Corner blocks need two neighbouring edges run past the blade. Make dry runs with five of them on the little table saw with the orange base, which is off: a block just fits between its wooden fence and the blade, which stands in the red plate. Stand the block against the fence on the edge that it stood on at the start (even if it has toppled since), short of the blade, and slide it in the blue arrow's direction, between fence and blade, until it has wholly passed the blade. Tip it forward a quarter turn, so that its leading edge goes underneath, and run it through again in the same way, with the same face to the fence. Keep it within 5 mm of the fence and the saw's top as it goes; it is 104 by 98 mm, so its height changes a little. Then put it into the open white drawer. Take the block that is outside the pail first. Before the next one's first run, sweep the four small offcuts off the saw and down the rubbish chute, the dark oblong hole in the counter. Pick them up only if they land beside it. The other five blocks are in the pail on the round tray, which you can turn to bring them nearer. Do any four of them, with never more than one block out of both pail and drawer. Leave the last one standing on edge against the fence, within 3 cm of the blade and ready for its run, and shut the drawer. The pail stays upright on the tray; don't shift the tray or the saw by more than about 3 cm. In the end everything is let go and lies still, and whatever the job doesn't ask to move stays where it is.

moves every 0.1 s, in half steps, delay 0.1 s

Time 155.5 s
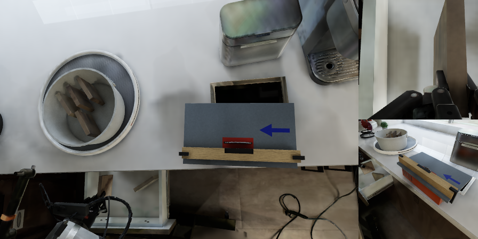C576 R375738215506582557600495497017e424583168

R497528480498500506490
R497528480498500506490
R499524480498500506490
R499518480
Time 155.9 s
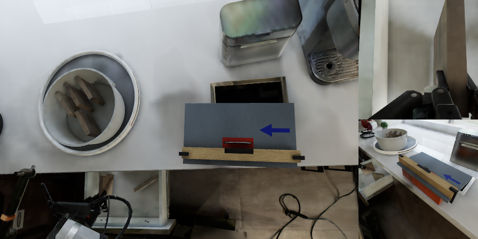C576 R375741215505582557600495497017e423585171

R499514480
R501510481
R502508479
R502506479
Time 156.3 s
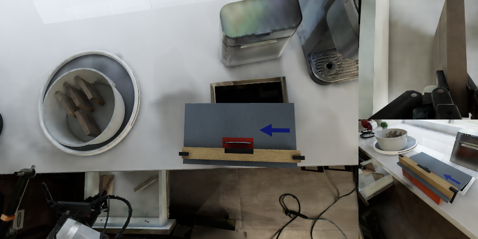C576 R374742215505582557600496497017e423586173

R504506480
R505504483
R505502487
R503500493
